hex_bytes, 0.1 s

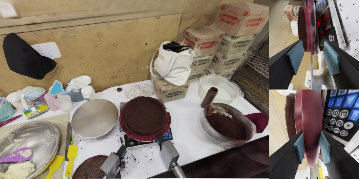R 135 726 341, -35 8 93, 4 100 -7, 25. L -67 725 272, 51 9 86, -4 100 -8, 37. Base. Camera 837, -1 70 72, 100 1 0

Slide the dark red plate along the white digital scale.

8008037EB800800800CB28008008008008008008F6800800800
